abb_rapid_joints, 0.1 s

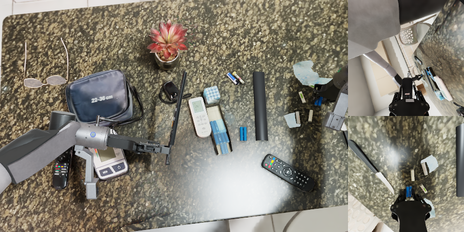R joints 78 48 -102 -38 -40 -67 36, 484 -476 16, 0 0 -100, 42 91 0, 19. L joints -75 52 110 -90 70 -33 56, 321 22 188, -20 -97 -10, 36 2 -93, 38. Camera 182 3 986, 27 -1 -96, -5 -100 0
T_ROB_R: MoveAbsJ [77.6,48.4,-101.9,-38.5,-39.5,-67.4,36.2], vmax, fine, tool0;
T_ROB_R: g_MoveTo 19.4;
T_ROB_L: MoveAbsJ [-75.5,52.4,109.9,-89.9,70.0,-32.8,55.5], vmax, fine, tool0;
T_ROB_L: g_MoveTo 38.4;

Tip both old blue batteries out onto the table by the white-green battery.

T_ROB_R: MoveAbsJ [77.4,48.9,-101.9,-39.2,-39.5,-66.9,36.3], vmax, fine, tool0;
T_ROB_R: g_MoveTo 32.6;
T_ROB_L: g_MoveTo 0.0;
